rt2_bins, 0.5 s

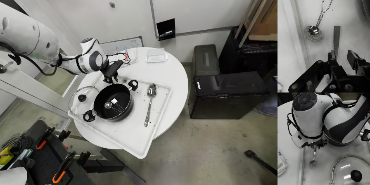R 645 102 45, -1 0 -100, -100 2 1, 30. Camera 391 -463 604, 35 49 -80, 52 -81 -26

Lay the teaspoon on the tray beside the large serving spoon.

0 128 128 118 128 128 128 166
